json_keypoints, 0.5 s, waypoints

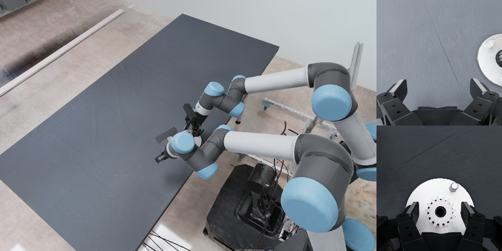R 751 121 86, 24 37 -90, 84 -54 0, 57. L 747 301 132, 42 -15 -90, -35 -94 0, 85. Camera 368 709 1081, 33 -50 -80, -84 -55 0
{"right": {"points": [722.6, 76.3, 194.1, 718.8, 141.6, 86.5, 783.3, 100.2, 86.4]}, "left": {"points": [696.4, 319.3, 239.2, 728.4, 252.1, 131.5, 764.8, 350.3, 132.0]}}

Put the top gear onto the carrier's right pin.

{"right": {"points": [723.1, 76.7, 191.3, 736.3, 131.2, 83.6, 767.0, 111.5, 83.6]}, "left": {"points": [696.5, 319.6, 239.3, 728.5, 252.4, 131.6, 764.9, 350.4, 132.1]}}
